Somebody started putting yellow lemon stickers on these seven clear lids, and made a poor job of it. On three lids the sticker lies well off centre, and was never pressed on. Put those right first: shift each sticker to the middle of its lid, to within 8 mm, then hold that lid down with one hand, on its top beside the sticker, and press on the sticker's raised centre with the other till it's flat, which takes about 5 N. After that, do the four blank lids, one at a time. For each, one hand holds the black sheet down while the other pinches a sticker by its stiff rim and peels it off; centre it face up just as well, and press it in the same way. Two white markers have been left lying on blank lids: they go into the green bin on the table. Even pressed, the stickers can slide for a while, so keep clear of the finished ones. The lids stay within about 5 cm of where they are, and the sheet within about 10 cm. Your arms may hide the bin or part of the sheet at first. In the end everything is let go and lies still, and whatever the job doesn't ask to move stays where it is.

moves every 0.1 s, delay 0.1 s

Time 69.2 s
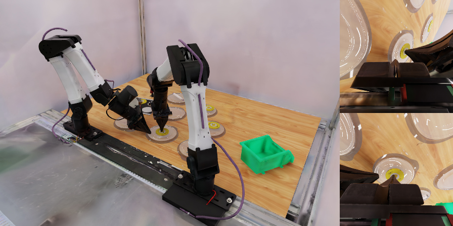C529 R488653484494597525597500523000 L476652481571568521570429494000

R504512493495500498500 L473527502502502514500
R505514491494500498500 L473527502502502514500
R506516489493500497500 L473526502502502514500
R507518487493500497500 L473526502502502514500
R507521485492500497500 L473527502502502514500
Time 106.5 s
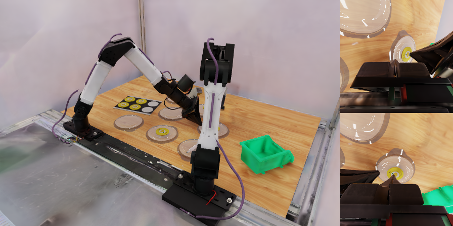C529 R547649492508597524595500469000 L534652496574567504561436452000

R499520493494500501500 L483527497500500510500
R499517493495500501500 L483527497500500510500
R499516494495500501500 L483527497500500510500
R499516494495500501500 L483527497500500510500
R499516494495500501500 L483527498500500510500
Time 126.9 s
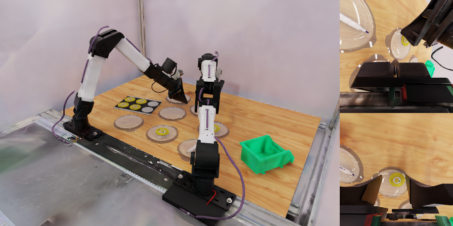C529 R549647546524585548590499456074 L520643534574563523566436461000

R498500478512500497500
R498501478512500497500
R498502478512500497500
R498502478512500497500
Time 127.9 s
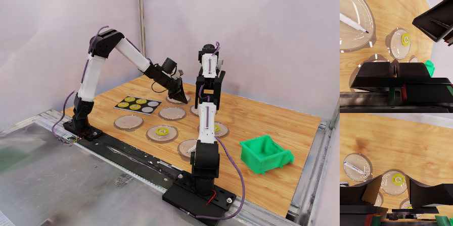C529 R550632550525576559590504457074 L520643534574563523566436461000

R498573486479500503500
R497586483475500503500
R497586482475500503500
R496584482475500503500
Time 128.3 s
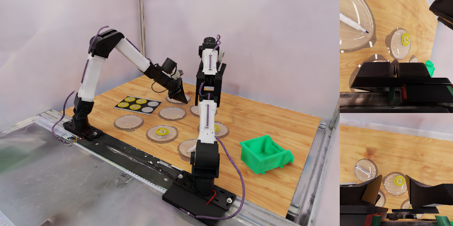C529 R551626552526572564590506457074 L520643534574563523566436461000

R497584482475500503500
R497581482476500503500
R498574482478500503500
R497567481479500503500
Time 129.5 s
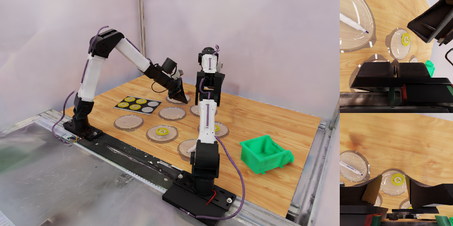C529 R550644546524584549590500456074 L520643534574563523566436461000

R495501489501500504500
R496496496503499503500
R495506490498499504500
R495518484494499504500
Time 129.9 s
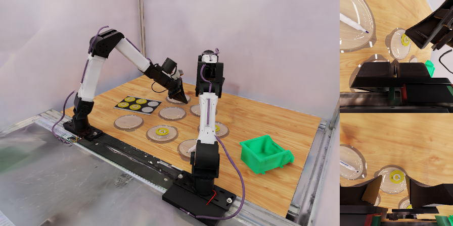C529 R549642545524583551590501457074 L520643534574563523566436461000

R494523480491500504500
R495524479491500504500
R496521480491500504500
R497517483493500503500
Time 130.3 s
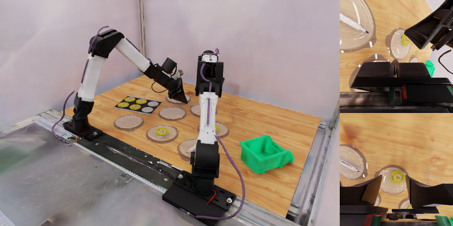C529 R548644544522583551590502457074 L520643534574563523566436461000

R498513487495500502500
R500511489495501501500
R501506495
R501503499
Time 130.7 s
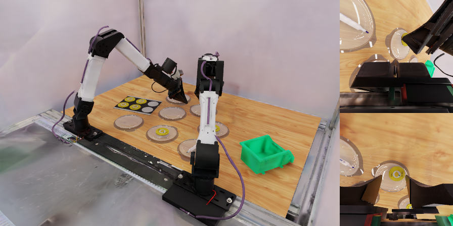C529 R547647541520586547591502458074 L520643534574563523566436461000

R501503499
R501502500
R501502500
R501503500
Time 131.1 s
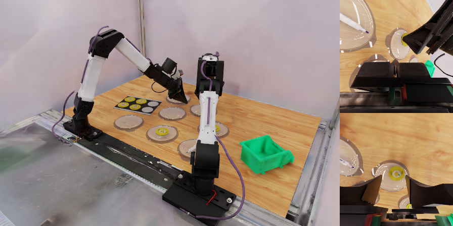C529 R548646540520586546590502457074 L520643534574563523566436461000

R500506499
R500507498
R500507499
R500507499
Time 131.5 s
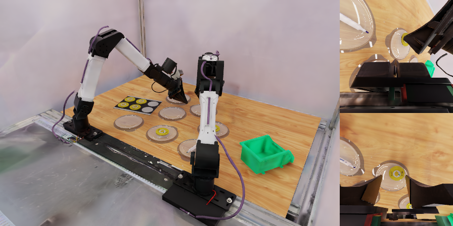C529 R548645541520586547590502457074 L520643534574563523566436461000

R500507500
R501507500
R501506500
R501504500
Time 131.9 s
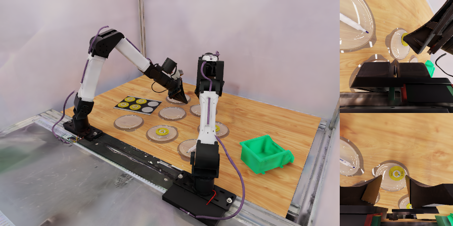C529 R548646540520586546590502457074 L520643534574563523566436461000

R501501500
hold
R500498500
R500498500
R502503499
R504507499499500499500
R503513498498500500500
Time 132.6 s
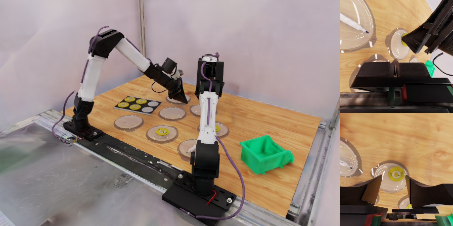C529 R548648540520587545590501457074 L520643534574563523566436461000

R503516498
R502520497497499500500
R502523497496499500500
R501525494495499500500
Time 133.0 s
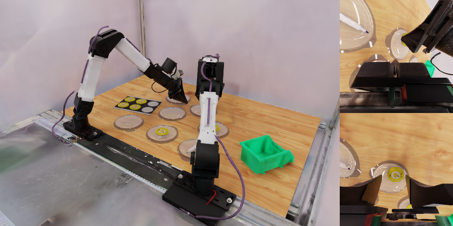C529 R548649540521587544590501456074 L520643534574563523566436461000

R500524492494499501500
R500519492495499501500
R500517492495499501500
R500520490494499501500
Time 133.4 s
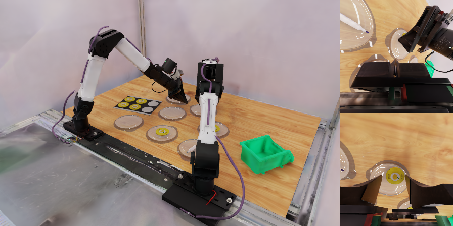C529 R548653539520588542590500456074 L520643534574563523566436461000

R499522488493499501500
R499524487492499501500
R499526486492499501500
R499525486492499501500
R499525486492499501500
R499525486492499501500
R499525486492499501500
R499525486492499501494
R499525487492499501494
R499524487492499501487
R499524486492499501487
R499524485492500501487
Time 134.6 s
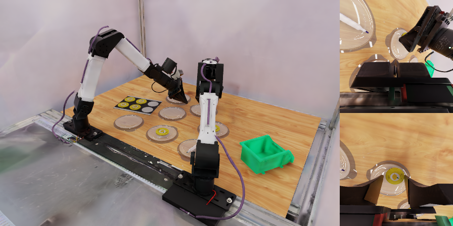C529 R548653540520588543590500457064 L520643534574563523566436461000

R499525485491499501487
R499525485491499501487
R499524485491499501494
R499524485491499501494
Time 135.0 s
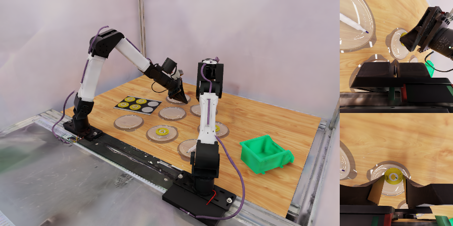C529 R548653540520588543590500457058 L520643534574563523566436461000

R499525485491499501494
R499524485491499501504
R499524485491499501500
R499524485491499501500
R499524485491499501500
R499524485491499501500
R499524485491499501500
R499524485491499501500
R500514490495500501500
R501504495498500500500
R502492502502500499500
R504479509506500498500
R505470513509500498500
R505461518512500497500
R505461517512500497500
R505462517512500497500
R505462516512500498500
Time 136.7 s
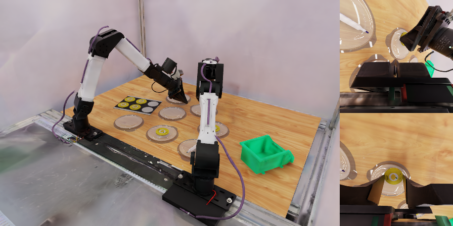C529 R548653540521588543590500456058 L520643534574563523566436461000

R504463515511500498500
R504463514511500498500
R503464513510500498500
R501466511509497498500
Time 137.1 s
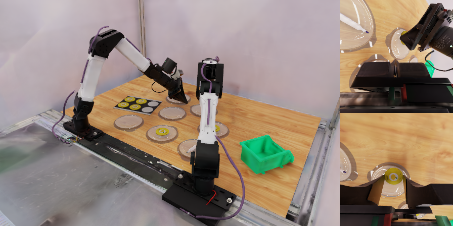C529 R549653541521587544590501456058 L520643534574563523566436461000

R499470507507494498500
R494481501503488499500
R489497494498483500500
R484510488494478501500
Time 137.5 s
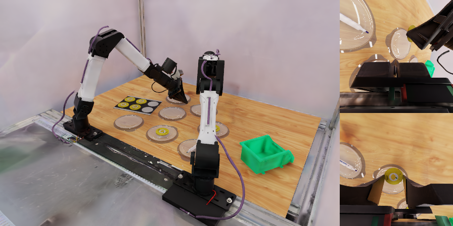C529 R549644543522583552592501460058 L520643534574563523566436461000

R480514486493475501500
R483509490495479502500
R483504493497480502500
R484500495498482502500
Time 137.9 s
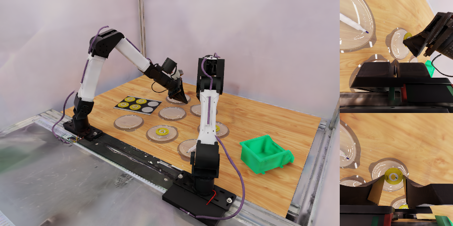C529 R547648539513587548597498477058 L520643534574563523566436461000

R484502493497483502500
R485504493497485503500
R485506493496487503500
R486507493496490503500
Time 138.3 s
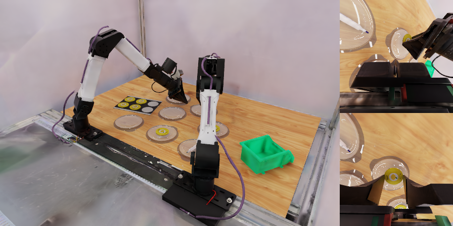C529 R545649538508587548599497489058 L520643534574563523566436461000

R487508493496492503500
R488510493496494504500
R488511493496495504500
R489511493496496504500
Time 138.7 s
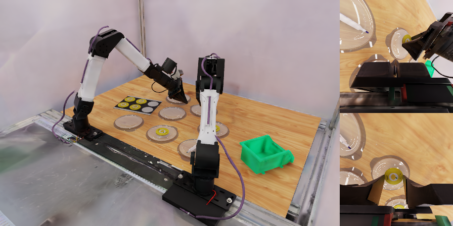C529 R545649538506587548600497494058 L520643534574563523566436461000

R489511493496496504500
R489511493496497504500
R489510494496497504500
R491509494496497503500
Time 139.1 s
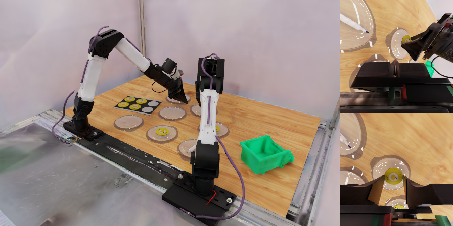C529 R544650538504588548600498495058 L520643534574563523566436461000

R493508495497498502500
R495507497498499501500
R498506498
R499505499
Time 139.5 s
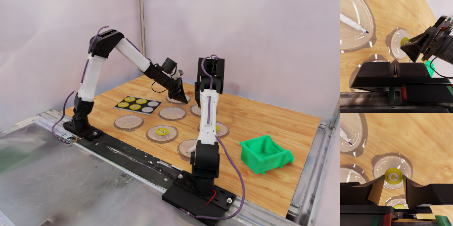C529 R543651536502589546600500496058 L520643534574563523566436461000

R500504500
R501503500
R501503500
R501503500
R500503500
R500503500
R501503500
R500502500
R500502500
R500502500
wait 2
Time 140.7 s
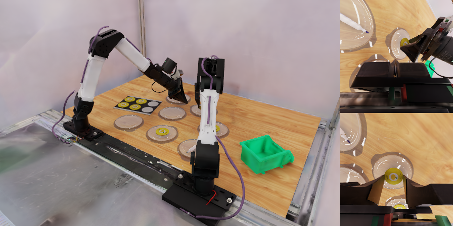C529 R543651536501589545600500496058 L520643534574563523566436461000

hold
R500500501500500500514
R500500501500500500514
R500500501500499500512
R500498502
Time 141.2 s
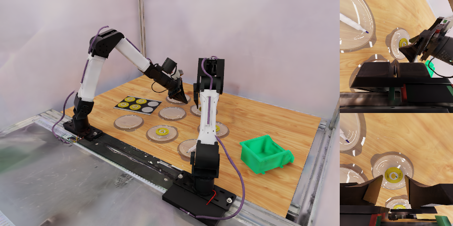C529 R543652536501590545600500496071 L520643534574563523566436461000

R500497502
R500496502
R501495502
R501487503503500500500
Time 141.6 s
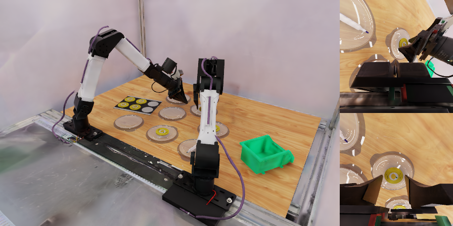C529 R543652536501590544600500496071 L520643534574563523566436461000

R501480504504500500500
R501478503504500500500
R501475503505500499500
R501476502504500499500
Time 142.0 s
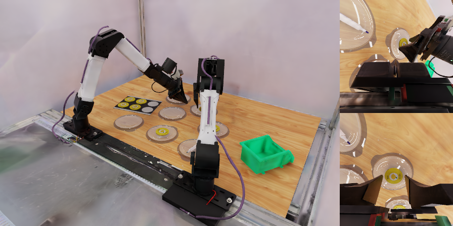C529 R543651537502589546600500496071 L520643534574563523566436461000

R501478501504500500500
R501478501504500500500
R501478501504500500500
R501478501504500500500
R501478501504500500500
R500479501504500500494 L505501501500499499500
R500484500503500500494 L510502501500500498500
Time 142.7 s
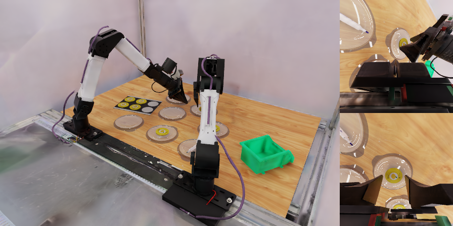C529 R543649537502588547600500496070 L520643534574563523566436461000

R499494499501500500487 L518503503500500497500
R499506498498500500487 L525504505501499496500
R498515497497500501487 L529507505501499496500
R498517497496500501487 L529511501500500496500
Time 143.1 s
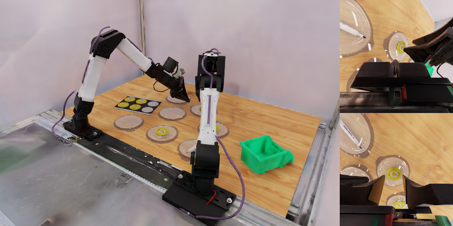C529 R543643538502586551600500496055 L523642536576561524565435461000

R498519496496500501487 L521510498
R498520497496500501487 L515507498
R498520497496500501487 L509505497
R498519497496500501487 L508504498
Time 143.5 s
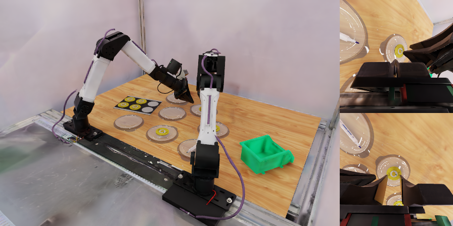C529 R543643538502586550600500496037 L528643536577559524563434461000

R499519497496500501487 L507509497499500500500
R498519497496500501487 L506514497499500501500
R498518497496500501487 L504520496498500503500
R499518497496500501488 L501524496498500504500
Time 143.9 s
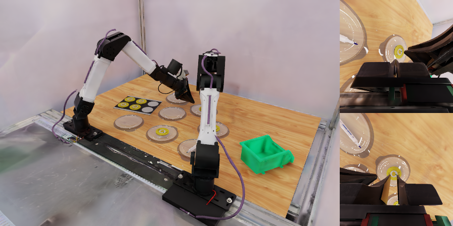C529 R543643538502586550600500496019 L529644536577559524563433461000

R499517497496500500490 L500525496497500504500
R499513498497500500493 L500526495497500504500
R499506499499500500495 L498525495497500505500
L496523494497500505500
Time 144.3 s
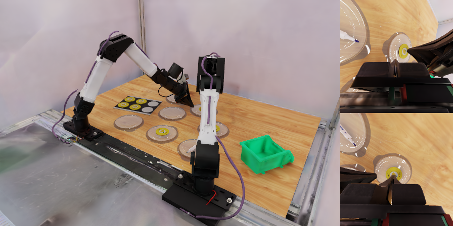C529 R543648537502588547600500496001 L528650536575562523566435462000

R499496500 L496519494498500505500
R500495502 L495518494498500505500
R500494502 L493520494498500506500
R500493503 L492522493497500507500
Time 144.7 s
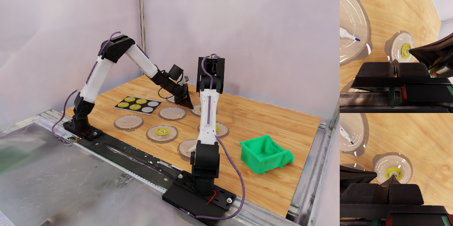C529 R543649536502589546600500496000 L528652536574563523567436463000

R500493503 L490525492497500508500
R500494503 L490526492497500508500
R500494503 L490526492497500508500
R500494502 L490526492497500508500
R500494502 L490526492497500508500
R500494502 L490526492497500508500
R500495501 L490525492497500508500
R501495501 L489525493497500508500
R501495501 L488525493497500509500
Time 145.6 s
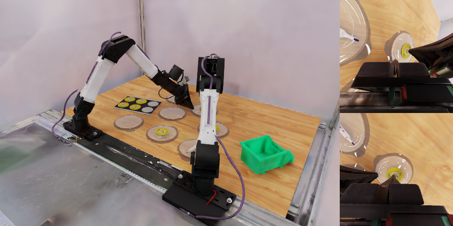C529 R542649537502588547600500497000 L528652536574563523566435463000

R501495500 L488525493497500509500
R501496500 L488525493497500509500
R501496500 L487525493497500509500
L487525493497500509500
L487524493497500509500
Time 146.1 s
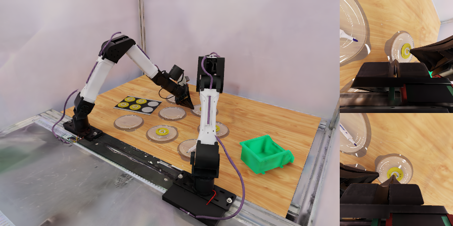C529 R543647537502588548600500497000 L528652536574563523566435463000

R500503499 L487524493497500509500
R500503499 L487524493497500509500
R500503499 L486524493497500509500
R500503499 L486524493497500509500
R500503499 L486524493497500509500
R500502499 L486524493497500509500
L486524493497500509500
L486524493497500509500
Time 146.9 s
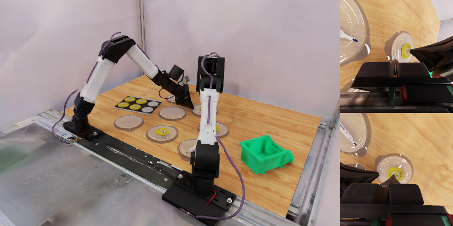C529 R542648537502588548600500497000 L529652536574563523566435463000

L486524493497500509500
R502505500499500500500 L486524493497500509500
R504510499498500500500 L486524493497500509500
R503515498497500501500 L486524493497500509500
R503520497495500501500 L486524493497500509500
R502525495494500501500 L486524493497500509500
R501529493493500501500 L486524493497500509500
R501528493493500501500 L486524493497500509500
R501525494494500501500 L486524493497500509500
R501523494494500501500 L486524493497500509500
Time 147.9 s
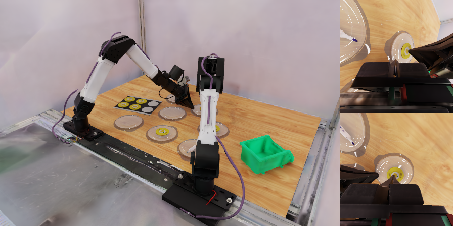C529 R542649537502588547600500497000 L529652536574563523566435463000

R501522494494500501500 L486524493497500509500
R501521494494500501500 L486524493497500509500
R501521494494500501500 L486524493497500509500
R500518495495500501500 L486524493497500509500
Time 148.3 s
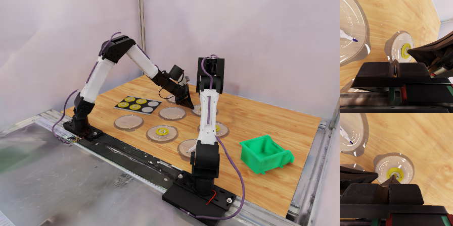C529 R542651536501589545600500497000 L529652536574563523566435463000

R500509497 L486524493497500509500
R499517492495499501500 L486524493497500509500
R499523488492499501500 L486524493497500509500
R498528485491500501500 L486524493497500509500
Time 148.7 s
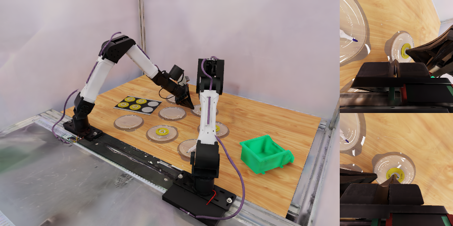C529 R542652536501590544600500497000 L529652536574563523566435463000

R498528484491500501500 L486524493497500509500
R498531482490500501500 L486524493497500509500
R498534479488500501500 L486524493497500509500
R498537477488500501500 L486524493497500509500
R497539476487500502500 L486524493497500509500
R497541474486500502500 L486524493497500509500
R497544472485500502500 L486524493497500509500
R497546471484500502500 L486524493497500509500
R497546471484500502500 L486524493497500509500
R497546471484500502500 L486524493497500509500
R497545471484500502500 L486524493497500509500
R497546471484500502500 L486524493497500509500
R497545471484500502500 L486524493497500509500
R497545471484500502500 L486524493497500509500
R497546471484500502500 L486524493497500509500
R497545471484500502500 L486524493497500509500
R498532479489500501500 L486524493497500509500
R499520487493500501500 L486524493497500509500
R499516489494499501500 L486524493497500509500
R500500499500499500500 L492514495498500505500
R501485509506499499500 L497503497499500502500
R502472516510499499500 L503491499501500498500
R502460522515499498500 L509479502502500493500
R502461522514500498500 L514470503503501490500
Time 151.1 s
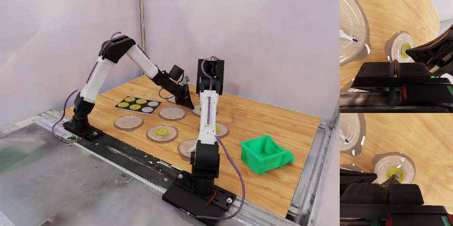C529 R542652536501590544600500497000 L529652536574563523566435463000

R502463520513500499500 L517462505504501487500
R502464516512500499500 L517462505504501487500
R502466514511500499500 L517463505504501488500
R501468512510500499500 L516464504504501488500
